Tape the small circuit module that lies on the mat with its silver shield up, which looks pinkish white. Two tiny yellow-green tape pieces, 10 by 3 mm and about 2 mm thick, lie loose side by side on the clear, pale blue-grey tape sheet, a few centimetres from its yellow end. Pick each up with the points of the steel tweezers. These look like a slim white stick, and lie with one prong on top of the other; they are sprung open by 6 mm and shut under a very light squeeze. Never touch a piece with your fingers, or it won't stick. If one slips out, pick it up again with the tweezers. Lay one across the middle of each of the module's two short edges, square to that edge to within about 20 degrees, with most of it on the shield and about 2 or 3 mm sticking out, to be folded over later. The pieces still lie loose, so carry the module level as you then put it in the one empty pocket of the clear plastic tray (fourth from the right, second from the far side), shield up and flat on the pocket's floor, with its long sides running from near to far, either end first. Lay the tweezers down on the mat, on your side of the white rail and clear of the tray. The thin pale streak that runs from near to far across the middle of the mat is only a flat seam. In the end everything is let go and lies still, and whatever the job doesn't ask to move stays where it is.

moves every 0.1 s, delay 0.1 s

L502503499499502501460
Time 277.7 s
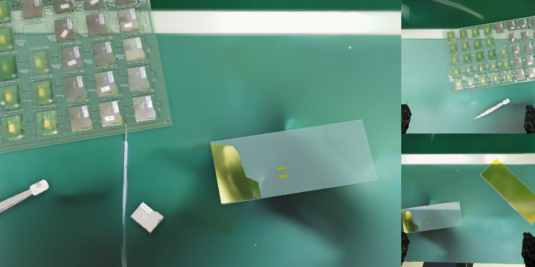C570 R564638325496590544600504502094 L428636324497589545600503501094

L504507498497503502460
L508516496494507504460
L512523494491511506476
L515530493488516508485
L516533493488518510500
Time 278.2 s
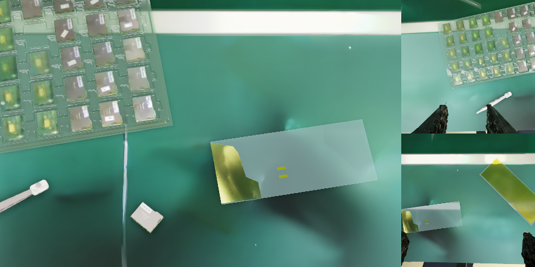C570 R564638325496590544600504502094 L431643322498593537600506492032

L516536492487519511500
L516538492486519511500
L515537494486519511500
L515537495486520511500
L515538494486520511500
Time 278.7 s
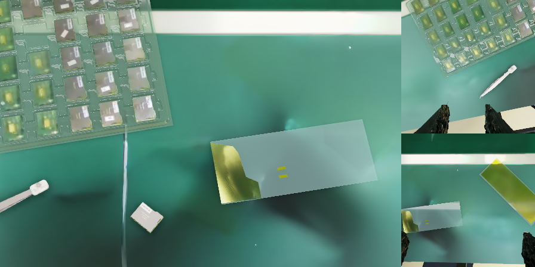C570 R564638325496590544600503502094 L439658319495598518593511466032

L515538493486520511500
L515537493486519511500
L515537493486519511500
L514537492486519511500
L514538491485520511500
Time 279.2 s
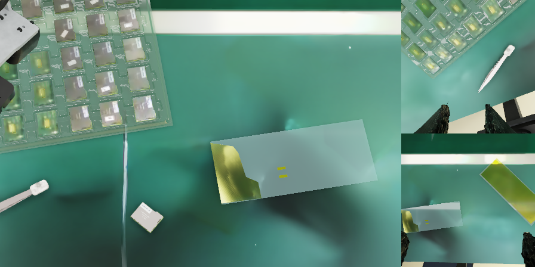C570 R564638325496590544600503502094 L447676316485599500578512439032

L514537491485520511500
L514538490485520511500
L508525492489514508500
L506522492490513508500
L505519492491512508500
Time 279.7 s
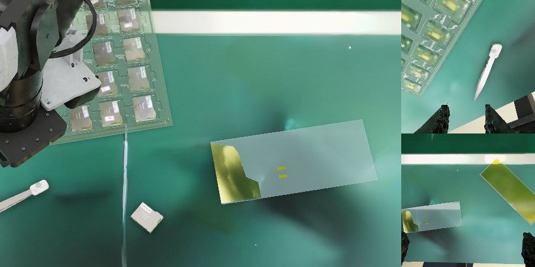C570 R564638325496590544600503502094 L453688314475596490564509423032

L507522490489513508500
L504517490490509507500
L502513492491508506500
L500510492492507506500
L501511491492508506500
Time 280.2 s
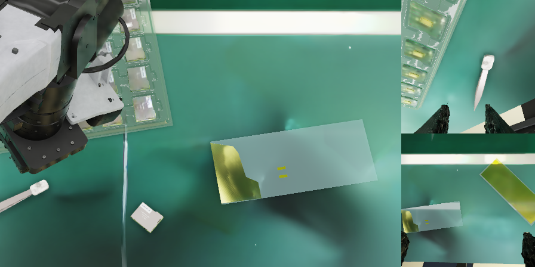C570 R564638325496590544600503502094 L456694314469594485555505417032

L501510490492507506500
L500509490492507505500
L498507490493505505500
L498507490493505505500
L498507490492506505500
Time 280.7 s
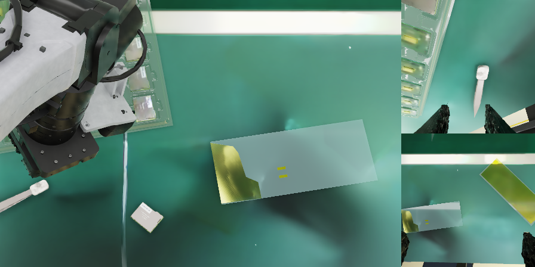C570 R564638325496590544600503502094 L458697313466593484551504414032

L498506490492506505500
L497504490493504505500
L496501491494503504500
L495499491495502504500
L495499491495502504500
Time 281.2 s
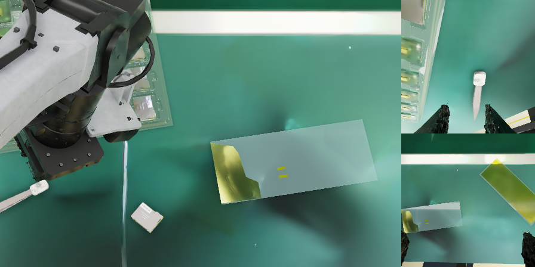C570 R564638325496590544600503502094 L459699313464592483548502412032

L495499491495502504500
L495499491495502504500
L495499491495502503500
L496498492496501502500
L496498494497500502500
L498498496
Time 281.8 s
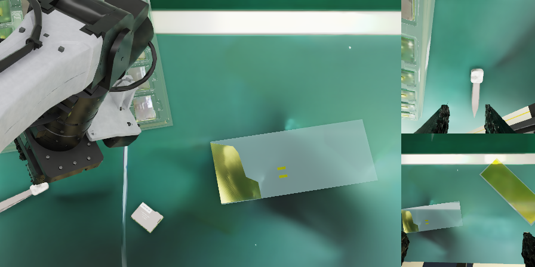C570 R564638325496590544600503502094 L458699311462590481547501411032

L499499497
hold
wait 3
L501505499
L502510498500498499500
L502516498
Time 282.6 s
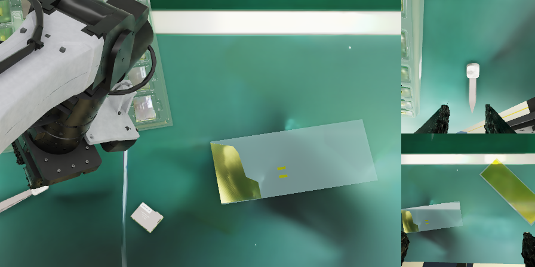C570 R564638325496590544600503502094 L457699310460589478546499411032

L504518500502497498500
L506518503504497497500
L508516506505497497500
L509514507505497497500
L508514507504497497500
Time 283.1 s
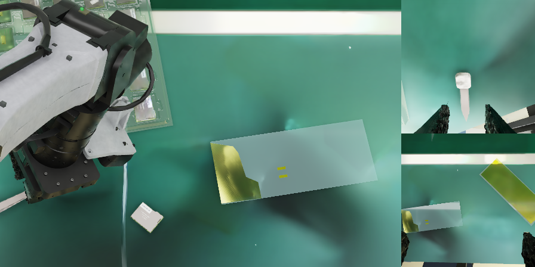C570 R564638325496590544600503502094 L457705308459588476547498412032

L507514506504497497500
L506514506504498497500
L506511507504498497500
L506508507504498497500
L507506507504498496500
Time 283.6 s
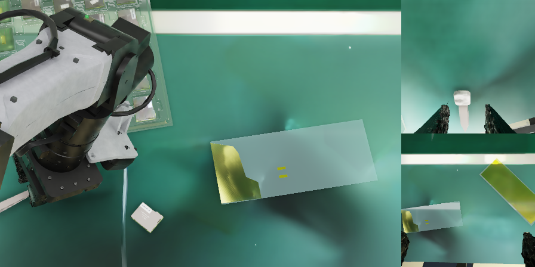C570 R564638325496590544600503502094 L457707308459588476547498412032

L506505506504498497500
L506505506504498497500
L506504506503498497500
L505503505503498497500
L504502503502499498500
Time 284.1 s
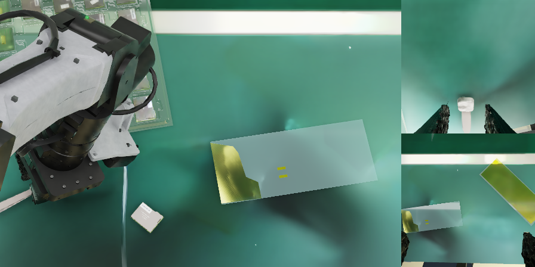C570 R564638325496590544600503502094 L457708309460589478548500412032

L503502502
hold
hold
hold
L500500499499500500492
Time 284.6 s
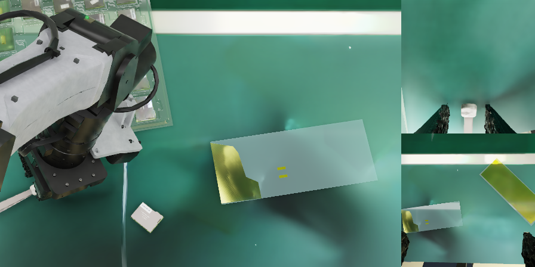C570 R564638325496590544600503502094 L458709310462590479549500413030

L499499499500500500492
L499499499500500500484
L499499499500500500485
L500499500500500500487
L500499500500500500491
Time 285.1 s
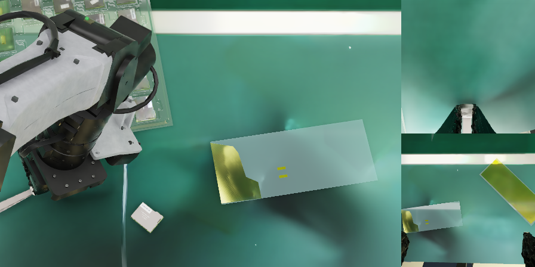C570 R564638325496590544600503502094 L458709309462590479549500413009

L500499500500500500492
L500499500500500500493
L500499500500500500495
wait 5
R498502499499500500460 L502496504501500499492
R497504499498501501460 L505492508502501498492
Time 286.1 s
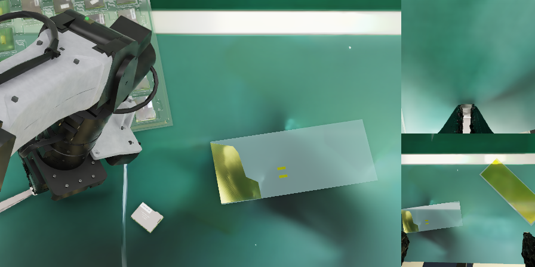C570 R564638325496590544600503502076 L458709309462590479549500413009

R495507499496502501467 L510478507502502497492
R493511498494504502487 L514464505502503496492
R492513498494504502493 L514460501501504496492
R492516497492505502500 L518456494501507493492
R493517496491505502500 L521455490501509490492
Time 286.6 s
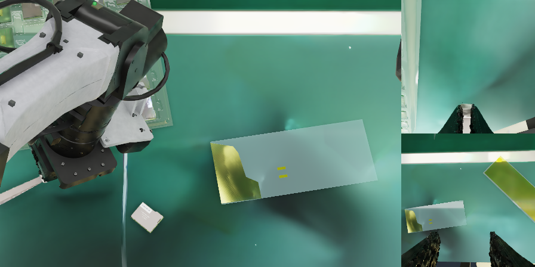C570 R561640325495591541600506500043 L463701311465592482546500411009

R492517497491505502500 L525455488501511488492
R491520495489507502500 L532458490502513484492
R489523494488508502500 L536462491503515481492
R492518493489506502500 L527473493502512485492
R492519492489507502500 L528475494503513484492
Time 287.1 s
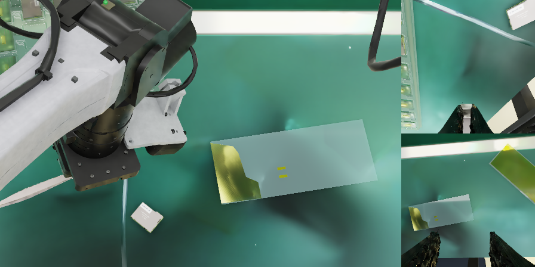C570 R557645325495594534600508494043 L474689308479597489534497406009

R492520492488508502500 L531476495504515482492
R488524491486508502500 L536473495506517478492
R487526490485508502500 L540470496508518475492
R488526489484509502500 L542471499509518473492
R488525488485509503500 L542473500509519473492
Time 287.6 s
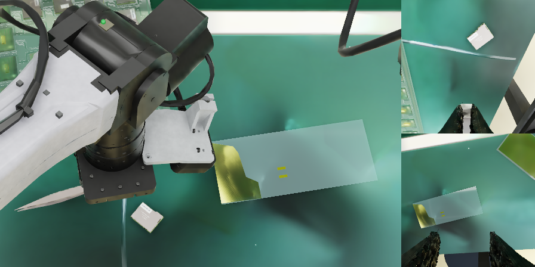C570 R553651325494597525599510487043 L484683305496600494517495402009

R488524489485509502500 L541475500509519473492
R487524488484509502500 L540476499509520472492
R486524488484508502500 L538478499509519472492
R487524487484509502500 L536479500510519472492
R487524486484509503500 L536479501510520472492
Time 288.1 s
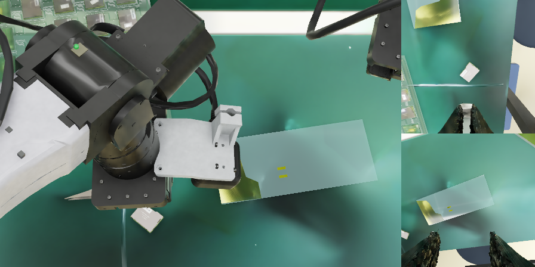C570 R548659325493599514597510477043 L493677302521598498497499400009

R486523487484509503500 L536478502511520471492
R485524487484508503500 L536477503511520470492
R484524487484508504500 L535477503511520470492
R483523487484508504500 L534477505512520469492
R482522487484508505500 L532477507512520469492
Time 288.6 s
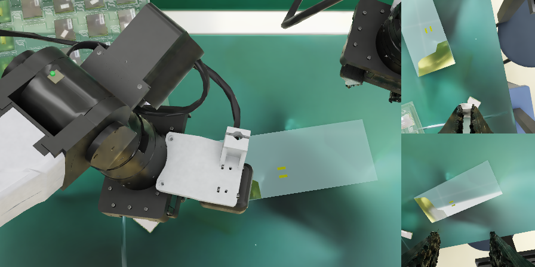C570 R545667324492600502594508467043 L502675300545589496477507403009

R480522487484508505500 L531479508512520468492
R480523487484508505500 L531480508513520468492
R480522487484508505500 L530482509513520467492
R481522488485508506500 L529483509514520467492
R481521489485508506500 L529486511514520467492
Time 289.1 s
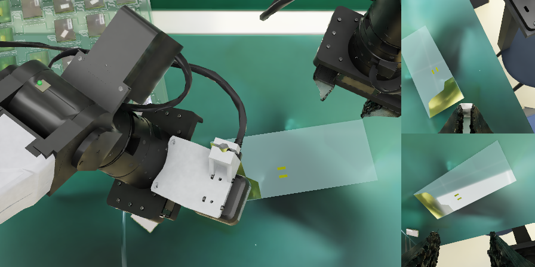C570 R540674323489599489591506458043 L509675300566574490463521410009

R480521489485508506500 L529491512514520467492
R480520490486508505500 L528496513513519469492
R481518489486507505500 L525498513512517471492
R484515489488507504500 L522495512512515474492
R486513489489506504500 L519492511511513476492
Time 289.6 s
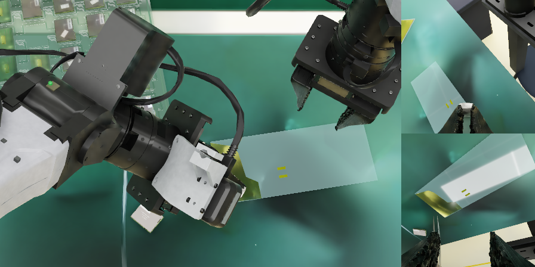C570 R535681323484596479587504451043 L516679302581556481455537419009

R487511488489505503500 L516491510510511479492
R488510489490504503500 L513492510509509481492
R488510488490503503500 L511494509508509483492
R490507488490503503500 L508494508508507485492
R491507488490503503500 L508494508507506486492
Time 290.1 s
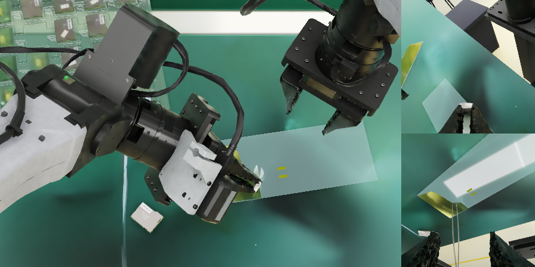C570 R533684322481595476585503447043 L520681304586545475453548426009

R491507488490503502500 L508493508507506486492
R492505488491502502500 L506494507506505488492
R492504488492502502500 L504494507505503490492
R493503488493501502500 L503491507505502491492
R493503488493501502500 L503491506505502492492
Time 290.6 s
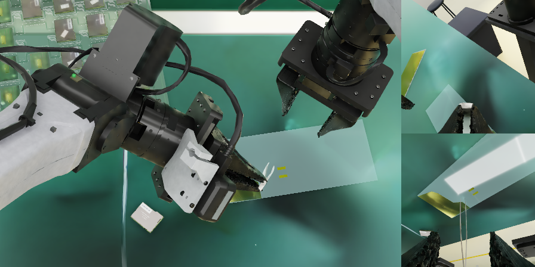C570 R532685322480595474584503446043 L521681304587541473453552428009

R494503488492501502500 L502492505504502493492
R494502488492501502500 L502493505504502493492
R495502488493501501500 L502494505504501494492
R497500489494501500500 L502496504503501496492
R499499490495500500500 L501499501
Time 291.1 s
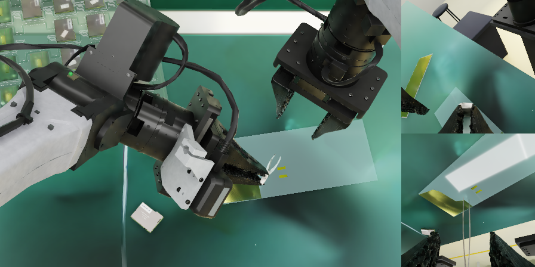C570 R530686321479593472584503445043 L521679305589538474456557431009

R501498493496500500500
R501499495
R501499497
hold
hold
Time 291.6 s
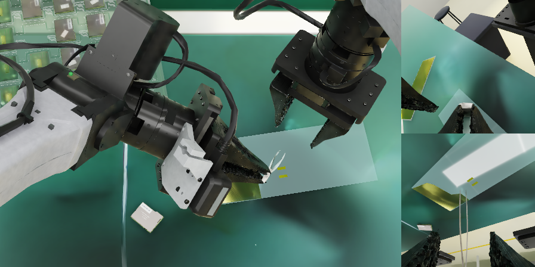C570 R530685319479592468584500445043 L522679306589537474456558432009

hold
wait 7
R499506497 L502503497499500500492
R498513493 L504506494498501500492
R497522487 L506508492
R494525489504500500500 L508506493498502498492
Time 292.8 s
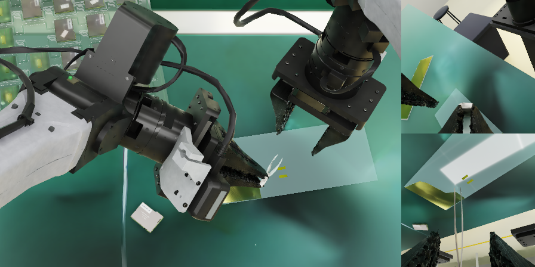C570 R531689315480591463584497445043 L521681305589537473456557431009

R492522494507500501500 L508504493499502498492
R491515500510500501500 L509502493499502497492
R493509505510501502500 L508500493499502497492
R493507505510501502500 L508499494499502498492
R494506505509501502500 L507498495500502498492
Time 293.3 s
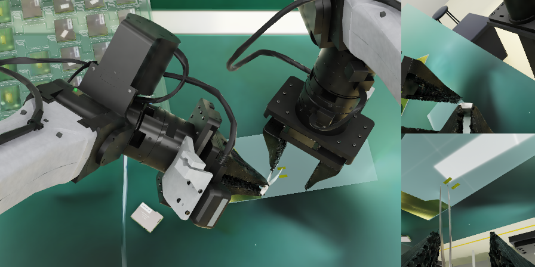C570 R530697310481591462584496446043 L522684304589536473456556430009

R494506503508501501500 L506498495500502498492
R493505504508501502500 L506499495500502498492
R494503505507501502500 L506499495
R494502504507501502500 L506500495499502498492
R494502504507501501500 L505499495
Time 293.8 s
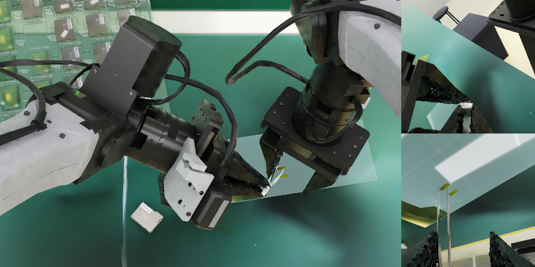C570 R529700309480591463584496446043 L522685304589536473456557431009

R495501503507501501500 L505498495
R495499505507501501500 L505498495
R496498506507501502500 L505498495
R496497506507501502500 L505498494
R496497506507501502500 L504498495
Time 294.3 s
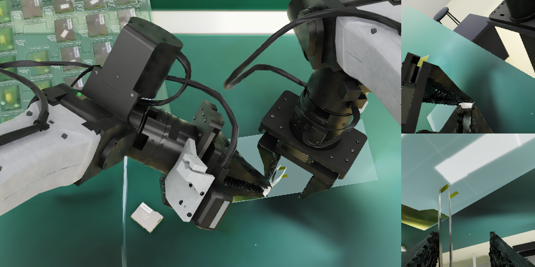C570 R529701308480591463584496446043 L523685303589535472456557431009

R496497506507501501500 L502498497
R496497505506501501500 L501498499
R497499504504500501500
R499501502
hold
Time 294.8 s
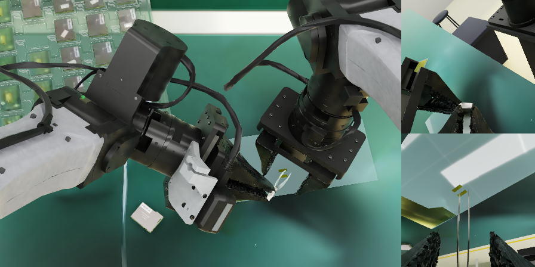C570 R528700310479593469584501445043 L524685302589534471456557431009

hold
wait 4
L500500500502501500492
L500499500
L500499500502501499492
hold
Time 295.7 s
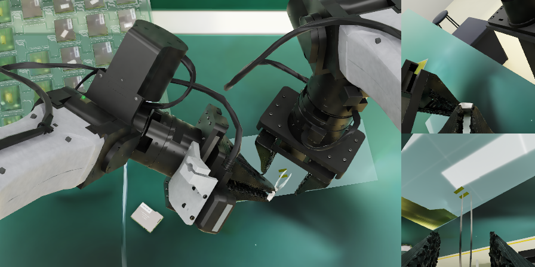C570 R528700310479593470584501445043 L524685302589534471456557431009

L500498499501501499492
L500498499
hold
hold
hold
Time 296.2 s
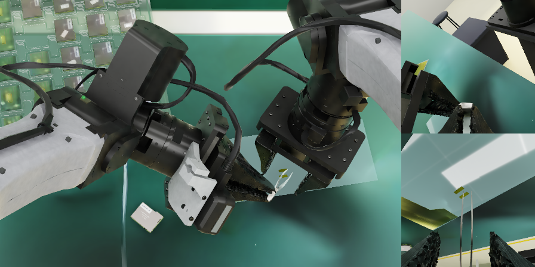C570 R528700310479593470584501445043 L524684302589534470456558432009

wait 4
L500500499501501500492
L499501498502501499492
L499502498
L498503498502501499492
L498503498
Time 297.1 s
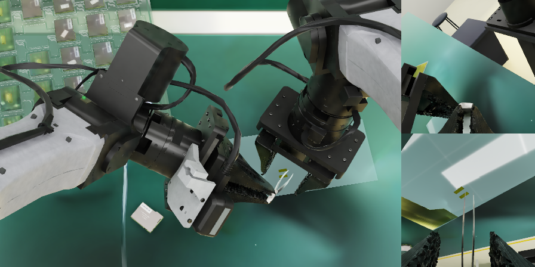C570 R528700310479593470584501445043 L524685302589534470455560433009

L498504497
L498504497
L497504497
L497504497
L497504497
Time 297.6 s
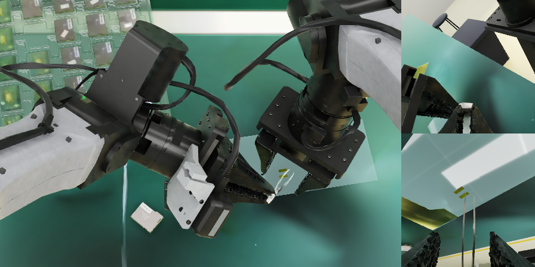C570 R528700310479593470584501445043 L524685302589534470455561434009

L497504497
L498504497
L498503498
hold
hold
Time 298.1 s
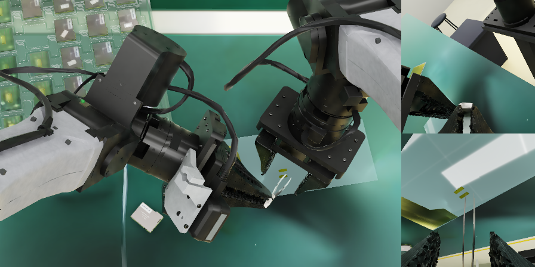C570 R528700310479593470584501445043 L523686301589534469455560434009

hold
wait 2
R500500500 L499500504
R499500501 L498500506501499500492
R498500502499500500500 L498500507502498500492
R498500503 L498500507
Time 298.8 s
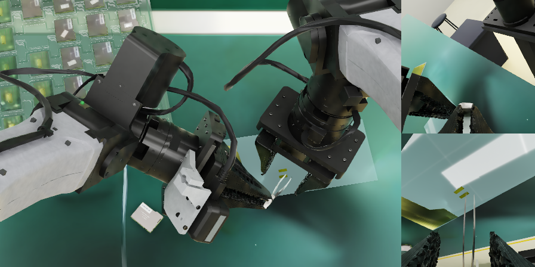C570 R528700310479593470584501445043 L523686301589534470455561435009

R497500503 L497500508
R496500504 L497500509
R496499505498500499500 L496500509501497501492
R495500506 L497500509500497501492
R495499506 L497500508
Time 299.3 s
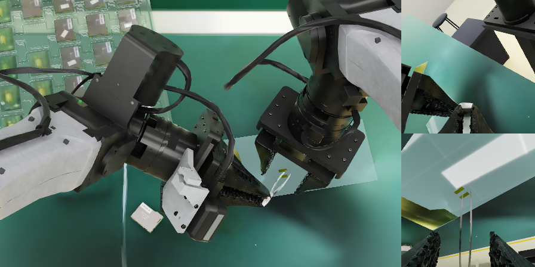C570 R528700311479593469584501446043 L522686301589534470455562435009

R495499505 L497500508
R496498505 L497500508
R496499504 L497500507
R496499504 L498500507
R497499503 L498500506
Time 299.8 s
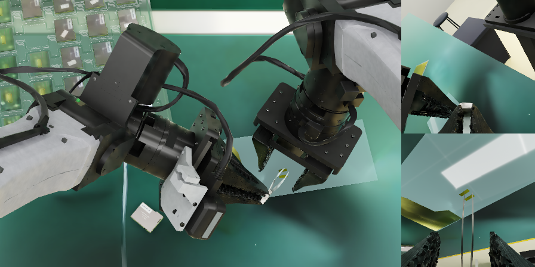C570 R527700311479593469584501446043 L522686302590534471456562435009

R497499503 L498500505
R498499502 L499500504
L500500503
L501499503
L501499502
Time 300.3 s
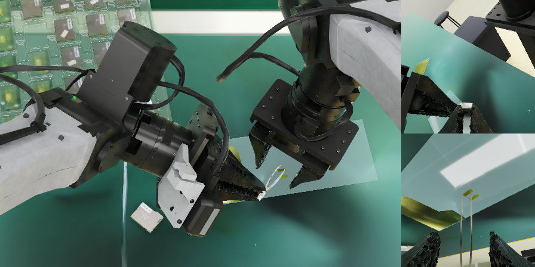C570 R526700312479592468584500446043 L521686303590534472456561434009

L501500502
hold
hold
hold
hold
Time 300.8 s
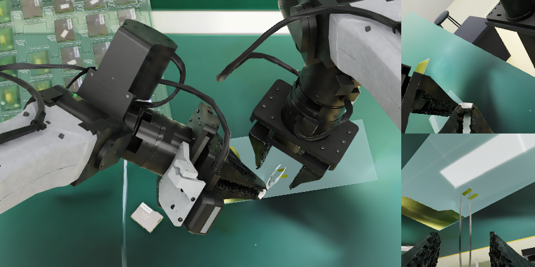C570 R526700312479592468584500445043 L521686303590534472456561434009

hold
L502500499
L504499496501501500492
L505498496501502500492
L506497495
L506497494501503499492
L506499492500503499492
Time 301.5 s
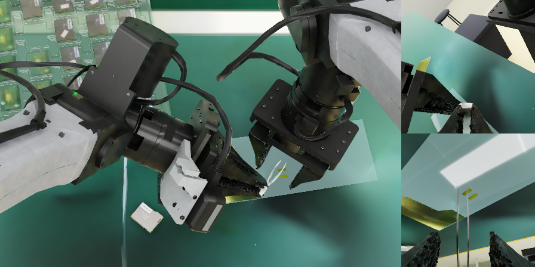C570 R526700312479592468584500445043 L522685304590535473456562435009

L505499491500503499492
L505499492
L504499493
L504499493
L504499494
L504499494
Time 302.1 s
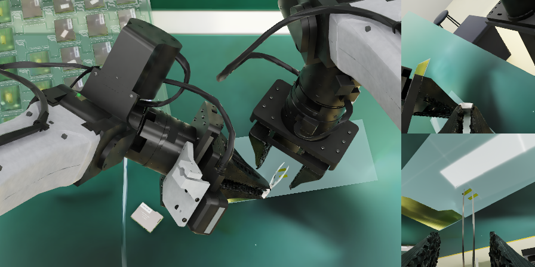C570 R526700312479592468584500445043 L523685303589535472455562435009

L503499495
L502500497
hold
hold
L499501498
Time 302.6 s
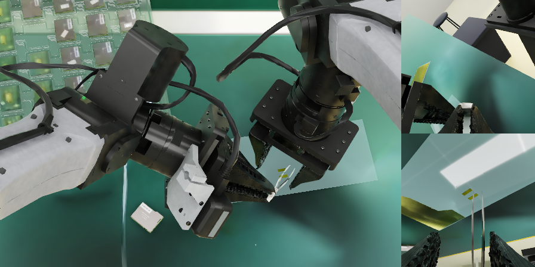C570 R526700312479592468584500445043 L524685302589534471455563436009

L499501498
L499502498
L498502498
L499501498
L499501498
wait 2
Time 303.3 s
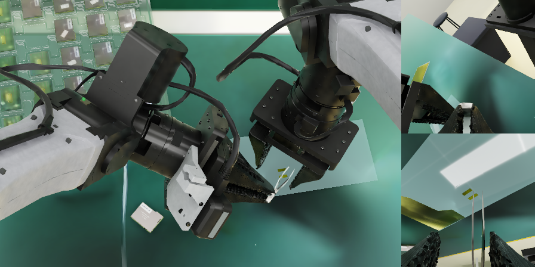C570 R526700312479592468584500445043 L523685302589534471455562436009

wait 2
L499501498
L498502497499501501492
L498502497
L498501497
L498502497
L498502496498501501492
L498502496
L498502496
L498502497
L498502497
L498501497
L499501498
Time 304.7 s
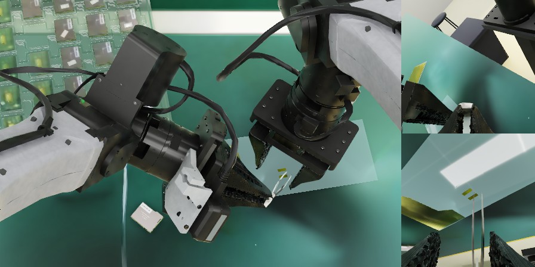C570 R526700312479592468584500445043 L523686301589534470454561435009

hold
hold
hold
L499500502
L498500505501499500492
L498500506
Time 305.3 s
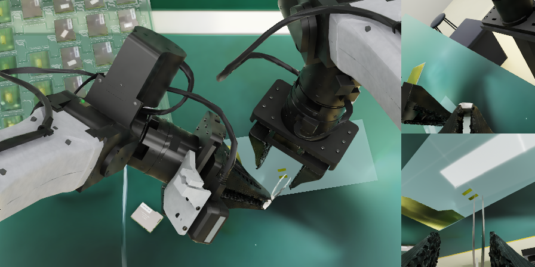C570 R526700312479592468584500445043 L523686300589534469454561436009

L498500507501498499492
L498499508
L497500509500497500492
L496500509500497500492
L496500510500496500492
L496500510500496500492
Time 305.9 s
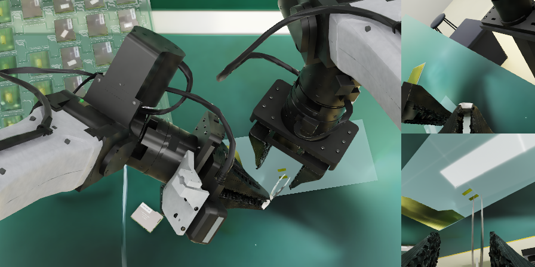C570 R526700312479592468584500445043 L522686301589534469454561436009

L496500509500497500492
L497500509500497500492
L497500508
L497500508
L497500508
L498500507
